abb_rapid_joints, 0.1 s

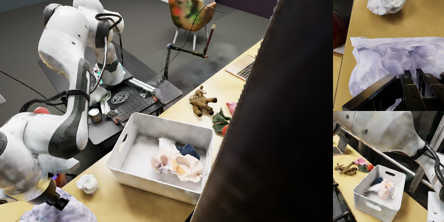R joints -23 54 -23 -63 18 114 19, 605 -470 181, -3 -3 -100, 89 45 -4, 12. Camera 964 -311 827, -53 41 -74, 61 79 0
MoveAbsJ [-23.1,54.1,-23.2,-63.3,17.6,113.8,18.9], vmax, fine, tool0;
g_MoveTo 11.6;

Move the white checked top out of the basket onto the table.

MoveAbsJ [-27.3,62.1,-20.9,-54.4,19.9,115.4,16.9], vmax, fine, tool0;
g_MoveTo 0.0;
